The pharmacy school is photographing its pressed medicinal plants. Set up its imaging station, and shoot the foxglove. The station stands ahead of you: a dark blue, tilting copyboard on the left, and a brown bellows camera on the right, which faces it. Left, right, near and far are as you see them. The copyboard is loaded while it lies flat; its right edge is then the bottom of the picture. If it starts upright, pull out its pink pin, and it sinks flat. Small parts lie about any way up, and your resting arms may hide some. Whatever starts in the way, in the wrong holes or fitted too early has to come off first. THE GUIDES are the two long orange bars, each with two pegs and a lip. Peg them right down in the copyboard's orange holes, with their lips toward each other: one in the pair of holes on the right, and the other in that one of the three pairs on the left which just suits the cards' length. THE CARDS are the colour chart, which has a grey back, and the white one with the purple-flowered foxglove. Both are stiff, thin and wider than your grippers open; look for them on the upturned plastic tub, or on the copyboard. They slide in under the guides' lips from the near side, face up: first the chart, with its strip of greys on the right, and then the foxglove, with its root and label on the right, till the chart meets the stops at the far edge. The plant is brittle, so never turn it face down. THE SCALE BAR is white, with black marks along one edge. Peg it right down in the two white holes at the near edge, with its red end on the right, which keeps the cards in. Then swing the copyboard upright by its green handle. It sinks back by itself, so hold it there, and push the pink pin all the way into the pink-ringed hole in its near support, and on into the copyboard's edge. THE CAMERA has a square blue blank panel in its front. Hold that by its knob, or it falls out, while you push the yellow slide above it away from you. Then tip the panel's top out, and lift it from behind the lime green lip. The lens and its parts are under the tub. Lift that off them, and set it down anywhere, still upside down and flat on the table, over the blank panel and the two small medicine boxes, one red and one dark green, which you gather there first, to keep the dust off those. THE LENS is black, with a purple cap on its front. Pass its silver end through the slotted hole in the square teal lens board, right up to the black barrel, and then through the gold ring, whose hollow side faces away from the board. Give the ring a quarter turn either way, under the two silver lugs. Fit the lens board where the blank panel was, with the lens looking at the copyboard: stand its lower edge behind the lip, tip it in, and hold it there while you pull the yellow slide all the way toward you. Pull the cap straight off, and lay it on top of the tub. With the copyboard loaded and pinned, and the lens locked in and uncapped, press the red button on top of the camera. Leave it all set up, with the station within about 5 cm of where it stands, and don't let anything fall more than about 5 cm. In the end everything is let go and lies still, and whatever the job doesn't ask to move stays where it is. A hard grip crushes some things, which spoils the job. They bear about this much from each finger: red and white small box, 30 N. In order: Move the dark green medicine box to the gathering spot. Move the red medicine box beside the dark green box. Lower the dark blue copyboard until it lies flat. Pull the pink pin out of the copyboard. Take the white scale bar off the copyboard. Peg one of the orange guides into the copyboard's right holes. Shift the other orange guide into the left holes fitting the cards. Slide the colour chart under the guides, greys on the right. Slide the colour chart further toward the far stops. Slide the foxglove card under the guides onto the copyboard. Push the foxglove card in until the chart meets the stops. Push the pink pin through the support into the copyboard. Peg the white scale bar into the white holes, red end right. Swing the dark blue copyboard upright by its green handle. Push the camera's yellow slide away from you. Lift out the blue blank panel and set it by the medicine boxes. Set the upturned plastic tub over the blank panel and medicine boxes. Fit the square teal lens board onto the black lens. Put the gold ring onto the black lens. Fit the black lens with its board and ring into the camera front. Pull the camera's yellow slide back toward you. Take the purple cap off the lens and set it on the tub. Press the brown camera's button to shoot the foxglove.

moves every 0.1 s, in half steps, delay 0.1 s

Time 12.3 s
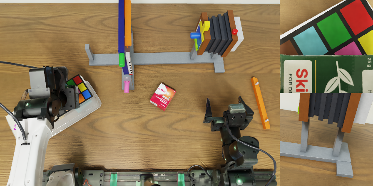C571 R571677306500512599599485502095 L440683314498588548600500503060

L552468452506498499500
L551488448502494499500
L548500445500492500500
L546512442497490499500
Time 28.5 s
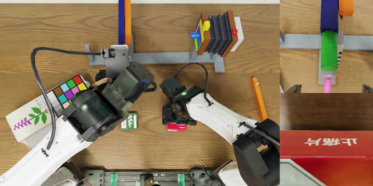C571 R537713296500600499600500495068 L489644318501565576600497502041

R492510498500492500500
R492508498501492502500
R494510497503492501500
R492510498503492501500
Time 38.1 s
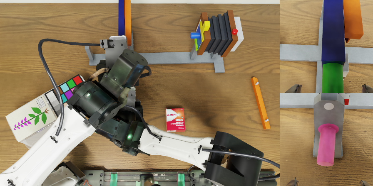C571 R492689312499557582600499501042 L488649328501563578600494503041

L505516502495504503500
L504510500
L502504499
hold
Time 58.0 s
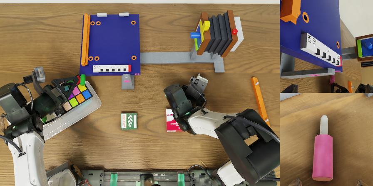C571 R557712326540559570588497452041 L451669320563531571546411498045

R516434462505492509500 L533486507516530526500
R542444473500488509500 L533488507519530526500
R559454475492480506500 L534488509519530526500
R567470480486474503500 L532492505516530526500
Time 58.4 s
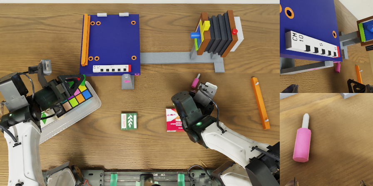C571 R562703317537561570589500454043 L456667322569535563554417487046

R564482488480468501500 L531496504516530526500
R562490489478462501500 L531498504517528527500
R529492496482466500500 L522502504514520522500
R528488501488462502500 L519502506512520523500
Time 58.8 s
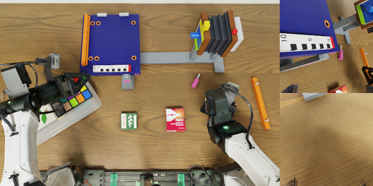C571 R577701314532568566591497459043 L460665322574539554559423475046

R541484505488464504500 L517504507510520522500
R561476508491464505500 L521502509511524526500
R529470516497464504500 L515504508511520521500
R529456530502460504500 L515506508511520521500
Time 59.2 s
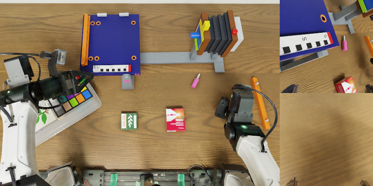C571 R588704310525577559594495467043 L463664323576544548562429466046

R545456533500462504500 L517508507510522522500
R564456531499464503500 L521506509510526524500
R540458533504466500500 L515506508511520521500
R542456532506464499500 L514508509511520521500
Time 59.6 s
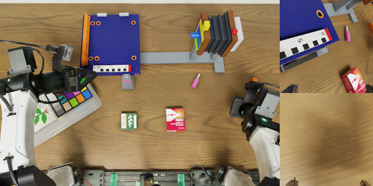C571 R597703311516582555597496477043 L465663324577549541564436457046

R556458529503464501500 L514508506510522522500
R578456531501466502500 L516508509510526524500
R554454533508468498500 L513510507509520520500
R555454534509468495500 L513510507510520519500
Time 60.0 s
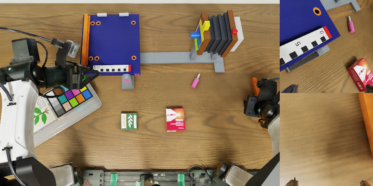C571 R607703311507586550599499487043 L467663326576554535564443448046

R562458528505468497500 L513512507507522521500
R586460529502468499500 L515512508508526523500
R567460528507472496500 L513512507509522520500
R541482544512476493500 L512512510510526524500
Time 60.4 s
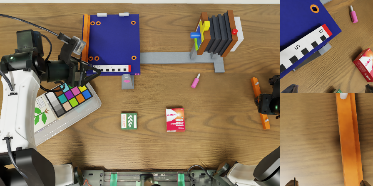C571 R617702312499589545600503497043 L468663327575559529563450440046

R519504553512480493500 L514512509511530528500
R514504547512486496500 L512514510510526524500
R510488536512492496500 L510516510511528526500
R508468532513492495500 L510516510510532531500
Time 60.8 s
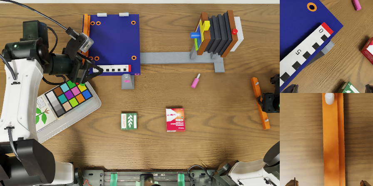C571 R621707314496590544600502503043 L470663328572566522559460430046

R507466530513494495500 L512518514512538535500
R507466530513494495500 L510520515515542537500
R507466530513494495500 L508522516515542537500
R506470524512494496500 L507522517514542538500
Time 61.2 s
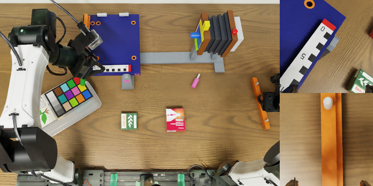C571 R621706316497589546600501504043 L472663331565575514550472418046

R504478516508496498500 L506522515514542538500
R500486509506498499500 L504524516514542538500
R500492504 L503524514514542538500
R501494502 L504524516512542539500
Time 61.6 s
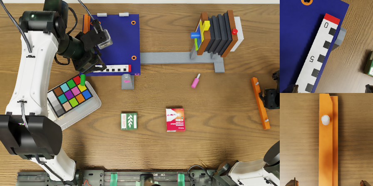C571 R622704318496587549600501506043 L473664334554584507535485408046

R500496500 L501520511509530529500
R502496499 L501520511509530529500
R501496497 L500518509507530530500
L502518508505528527500
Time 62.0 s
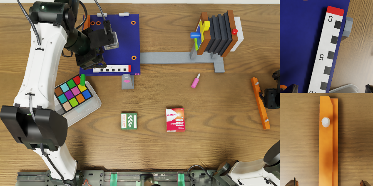C571 R622703319496587550600501506043 L474665336543590504521495402046

L503522510506528528500
L501520511507530530500
R499504498 L503518510505526527500
R499504498 L500518504503518519500
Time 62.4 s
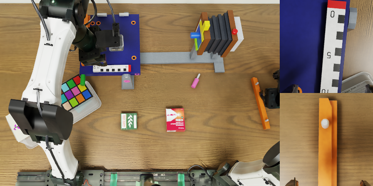C571 R622703319497586550600500506043 L474666338532595503507501400046

R498504496 L498516501500510513500
R498504496 L499514498498506510500
R498504496 L504514498498504508500
R499504498 L505514497497502506500
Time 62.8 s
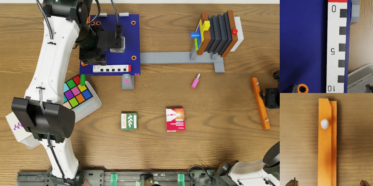C571 R622703319497586550600500506043 L474666339528596503502503400046

R498504496 L504512498
R498504496 L501508497
R498504496 L499504498
R498504496
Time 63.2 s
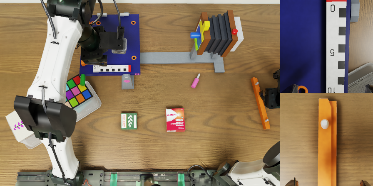C571 R622703319497586550600500506043 L474667339526597502501502400046

R499504498
R499504498
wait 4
L507526496
L513546495
L515554490
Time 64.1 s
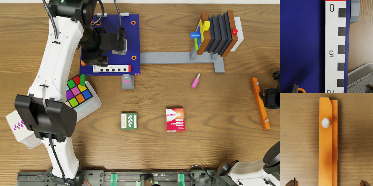C571 R622703319497586550600500506043 L475671338525597501501500400046

L508522489
L506506490506500499500
L506498494510500497500
L506500494510500497500
